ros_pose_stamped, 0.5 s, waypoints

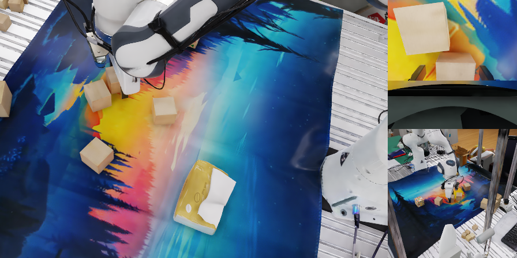R 605 -39 25, 0 0 -100, 66 -75 0, 81. Camera 390 431 738, 0 -50 -87, -94 -30 18
pose: {position: {x: 0.6050, y: -0.0386, z: 0.0254}, orientation: {x: 0.936, y: 0.353, z: -0.002, w: 0.002}}
gripper: {position: 0.0808}

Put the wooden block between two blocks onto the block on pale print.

pose: {position: {x: 0.6047, y: -0.0390, z: 0.0263}, orientation: {x: 0.936, y: 0.351, z: 0.000, w: 0.000}}
gripper: {position: 0.0390}
